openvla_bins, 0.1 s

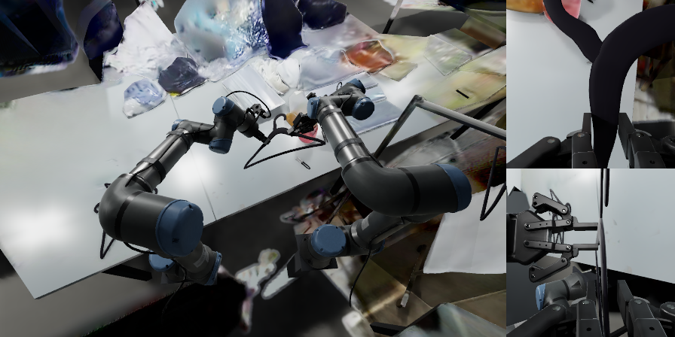R 169 -159 967, -78 51 37, 55 28 78, 22. L 58 -131 1017, 56 29 78, 56 56 -61, 26. Camera 1086, -1 -52 -85

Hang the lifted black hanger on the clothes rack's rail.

128 128 128 128 128 128 0 128 128 128 128 128 128 0
